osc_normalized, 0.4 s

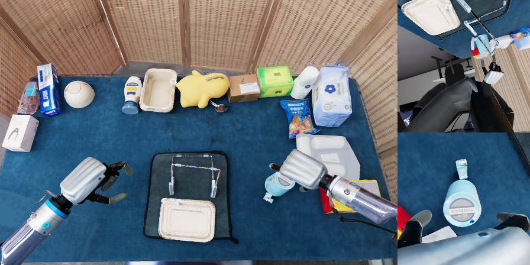R 395 -310 136, 0 0 -100, 61 79 0, 93, tips 2 71 139, -1 152 145, -20 74 102, -28 69 77, -43 71 65. L 343 156 241, -10 -87 -49, 94 -25 25, 46, tips 3 89 125, 19 132 143, 28 80 100, 37 74 77, 49 74 66. Camera 236 -29 864, 38 0 -93, 1 -100 1

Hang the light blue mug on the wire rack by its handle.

[-0.007, 0.006, -0.143, 0.000, 0.000, 0.000, -0.75, 0.000, 0.000, 0.000, 0.000, 0.000, 0.000, 0.000, 0.000, 0.000, 0.000, 0.000, 0.000, 0.000, 0.000, 0.000, 0.001, 0.001, -0.003, 0.000, 0.000, 0.000, -0.03, 0.000, 0.000, 0.000, 0.000, 0.000, 0.000, 0.000, 0.000, 0.000, 0.000, 0.000, 0.000, 0.000, 0.000, 0.000]
